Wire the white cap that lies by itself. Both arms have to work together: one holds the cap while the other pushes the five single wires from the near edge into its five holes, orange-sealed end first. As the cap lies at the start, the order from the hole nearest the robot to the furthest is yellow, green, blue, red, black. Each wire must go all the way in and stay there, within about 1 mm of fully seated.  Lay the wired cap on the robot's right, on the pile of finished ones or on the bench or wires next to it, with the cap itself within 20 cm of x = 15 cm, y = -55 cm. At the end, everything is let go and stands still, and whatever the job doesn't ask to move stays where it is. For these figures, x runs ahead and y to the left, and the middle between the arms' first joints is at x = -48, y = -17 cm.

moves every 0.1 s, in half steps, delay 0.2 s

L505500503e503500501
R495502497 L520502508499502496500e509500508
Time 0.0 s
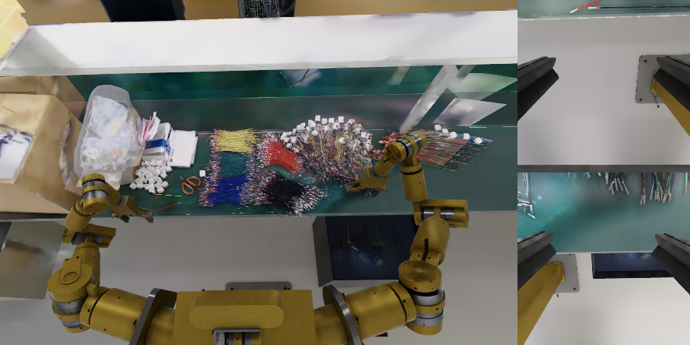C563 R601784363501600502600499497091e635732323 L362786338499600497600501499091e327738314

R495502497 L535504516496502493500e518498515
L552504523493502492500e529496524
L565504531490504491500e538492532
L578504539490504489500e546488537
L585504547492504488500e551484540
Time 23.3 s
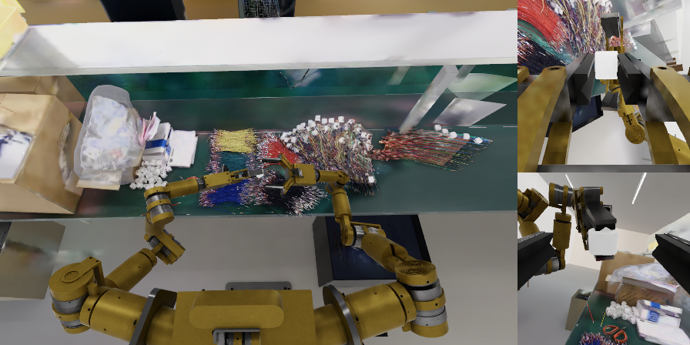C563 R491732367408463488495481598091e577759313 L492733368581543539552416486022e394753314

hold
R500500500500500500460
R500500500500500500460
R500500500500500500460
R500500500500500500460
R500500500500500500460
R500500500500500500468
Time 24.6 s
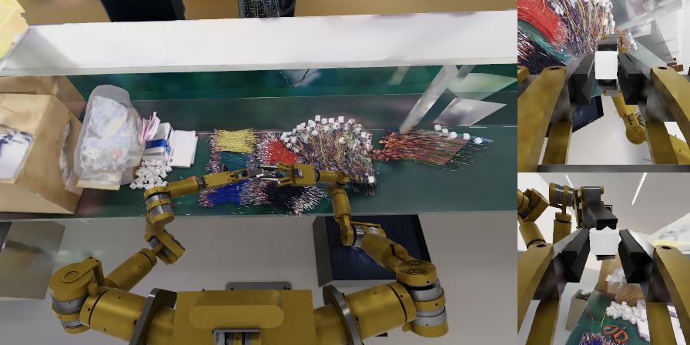C563 R491733367408463488495481598028e577758313 L492733368581544539552416486022e394753314

hold
L500500500500500500520
L501500502500500500520
L500500500500500500518
L500500500500500500505
hold
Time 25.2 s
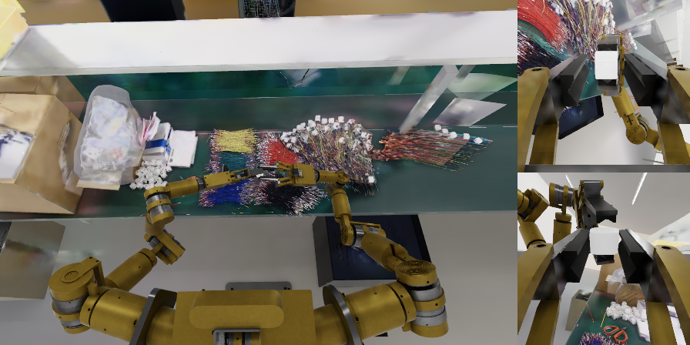C563 R491733367408463488495481598028e577758313 L492733368581544539552416486038e394753315

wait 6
L480488492e496496506
L445470474e488490515
L438464472e489488516
L466478488e492494509
L493492498
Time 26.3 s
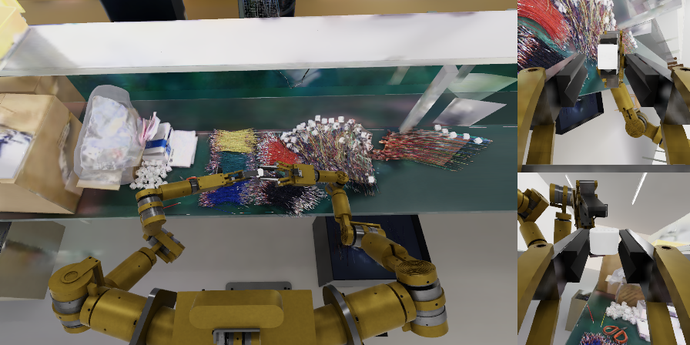C563 R491733367408463488495481598028e577758313 L485730364581544538552416487040e393753316

hold
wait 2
L496512506497498503500e495498504
L483544518489494510500e480494511
L459584535477486518500e463488521
L425618553465476527500e444482529
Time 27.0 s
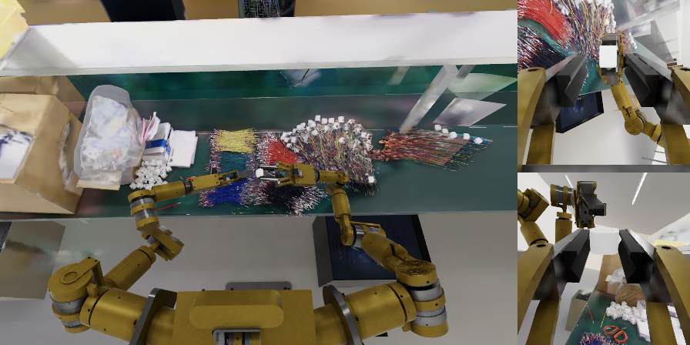C563 R491733367408463488495481598028e577758313 L482731364580546539553416489040e391751318

L391642564456466534500e432472536
L350652569451454537500e420466537
L314650567448444539500e410460534
L283636556446436539500e405454530
L263614542449428536500e403452524
